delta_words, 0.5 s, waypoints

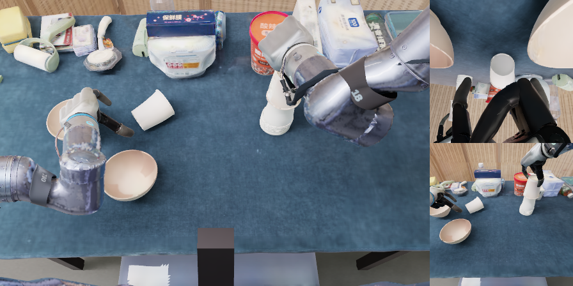R 141 519 444, 2 100 0, -33 1 94, 57, tips -31 85 131, -36 138 136, -35 79 81, -47 80 67, -56 85 47. L -219 625 415, 65 63 42, -59 7 80, 93, tips 29 68 137, 39 154 135, 33 87 75, 49 84 63, 61 85 46. Camera 701, -1 87 49, 100 1 0

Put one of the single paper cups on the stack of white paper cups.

R left 1 down 17 away 1 tipaway 0 close 14t500500500 L open 6t500500500i500500500
